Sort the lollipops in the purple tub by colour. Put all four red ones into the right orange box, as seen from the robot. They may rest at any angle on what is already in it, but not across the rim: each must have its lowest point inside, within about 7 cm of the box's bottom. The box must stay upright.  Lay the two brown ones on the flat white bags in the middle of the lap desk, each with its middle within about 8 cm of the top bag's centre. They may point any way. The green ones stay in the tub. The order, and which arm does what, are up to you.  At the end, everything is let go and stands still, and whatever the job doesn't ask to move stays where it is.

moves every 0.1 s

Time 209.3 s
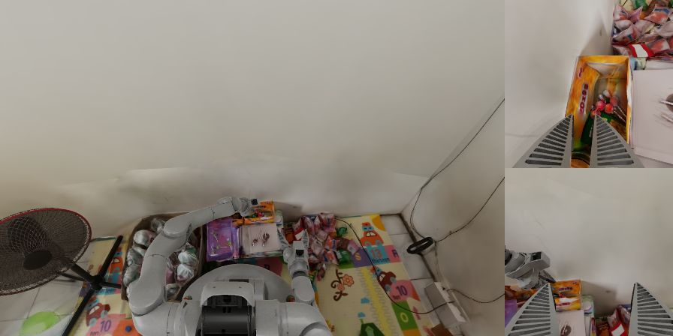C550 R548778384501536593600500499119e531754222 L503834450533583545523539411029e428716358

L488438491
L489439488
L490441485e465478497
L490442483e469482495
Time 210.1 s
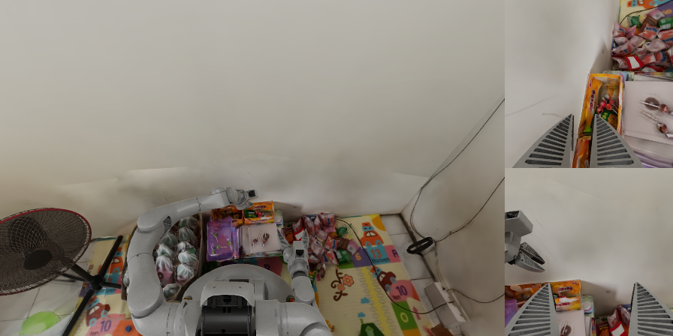C550 R548778384501536593600500499119e531754222 L499805442532583546524540411029e410703358

hold
hold
hold
hold
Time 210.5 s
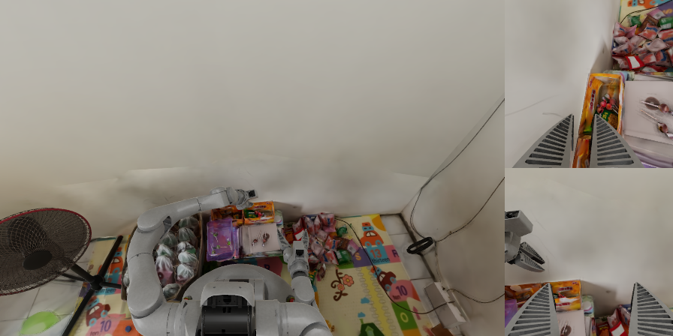C550 R548778384501536593600500499119e531754222 L499805442532583546524540412029e410703358

hold
hold
hold
hold
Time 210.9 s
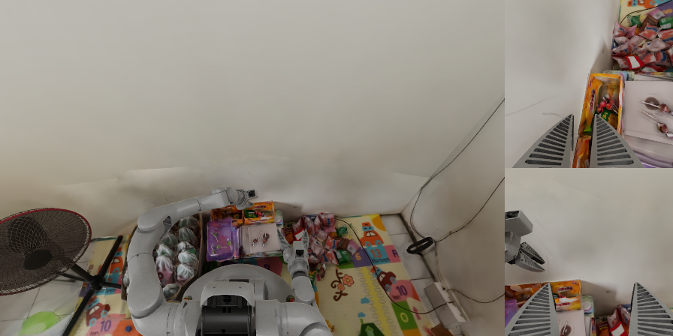C550 R548778384501536593600500499119e531754222 L499805442532583546524540412029e410703358

hold
hold
hold
hold
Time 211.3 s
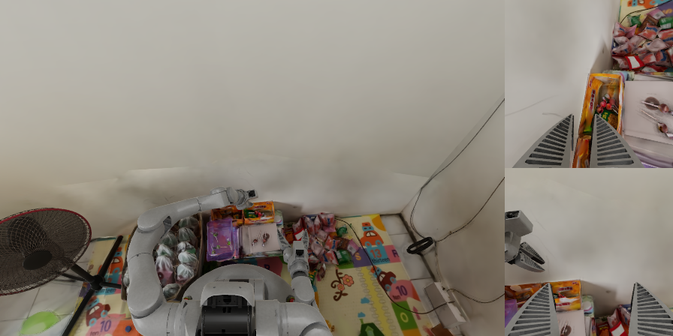C550 R548778384501536593600500499119e531754222 L499805442532583546524540412029e410703358

done
